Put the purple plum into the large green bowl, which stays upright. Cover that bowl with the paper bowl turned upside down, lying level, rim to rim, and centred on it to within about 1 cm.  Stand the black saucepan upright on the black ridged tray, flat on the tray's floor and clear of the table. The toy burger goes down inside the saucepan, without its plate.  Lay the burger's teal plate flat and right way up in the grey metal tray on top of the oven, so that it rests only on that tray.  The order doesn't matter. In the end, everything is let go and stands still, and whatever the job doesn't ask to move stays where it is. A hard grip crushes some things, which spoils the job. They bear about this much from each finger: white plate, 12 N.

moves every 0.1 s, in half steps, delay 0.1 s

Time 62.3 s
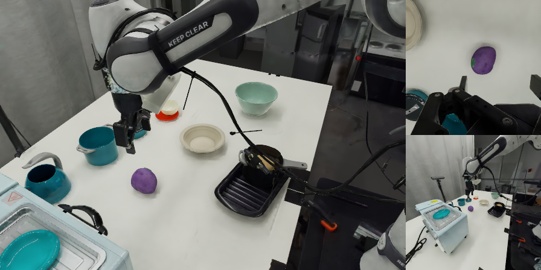C538 R460628398503600503470503405087e566523358

R480588513493508507500
R481586509493506505500
R481578507493504505500
R479570505495504505500
R479560503495502505500
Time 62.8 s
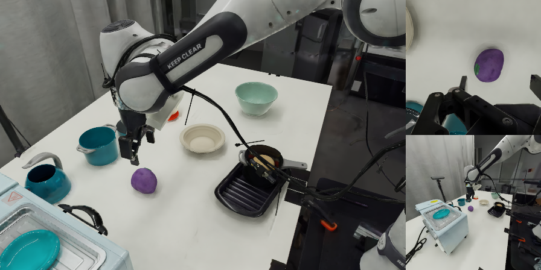C538 R460639400502600501467502405087e563527361

R480552501497502506500
R482544502497502506500
R482540502
R484538502
R484538502
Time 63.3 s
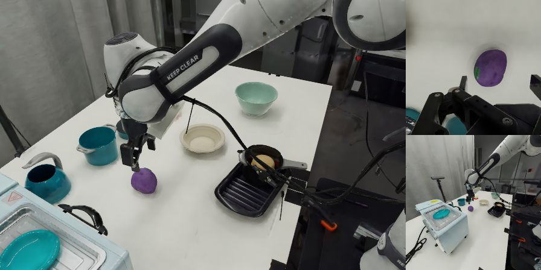C538 R460645400502600500467501406087e561529362

R484538502
R484534502
R482530502
R482524502
R482522502
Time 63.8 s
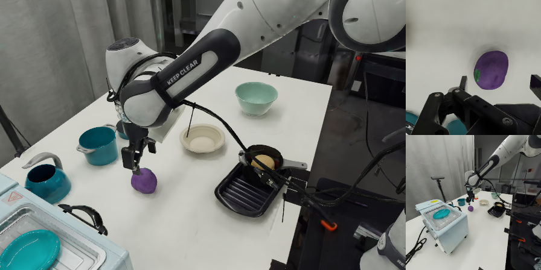C538 R460648400501600500466500406087e560530363

R482520502
R482520502
R486518502
R488514500
R490506501
